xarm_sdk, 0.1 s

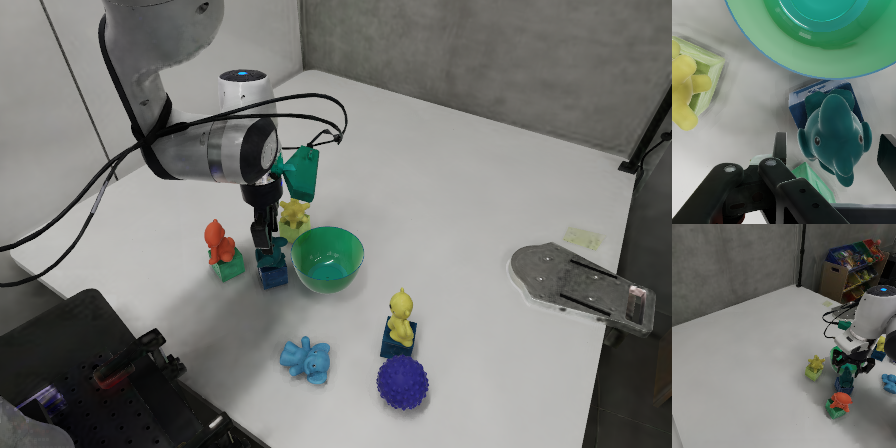R 499 141 111, 2 -1 -100, -75 -66 -1, 62. Camera 146 -377 718, 53 51 -68, 69 -72 1
arm.set_servo_cartesian([498.7, 140.8, 111.4, -179.7, -1.0, -49.0])
arm.set_gripper_position(605)

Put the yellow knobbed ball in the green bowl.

arm.set_servo_cartesian([507.6, 146.8, 173.5, -180.2, -0.3, -49.5])
arm.set_gripper_position(850)
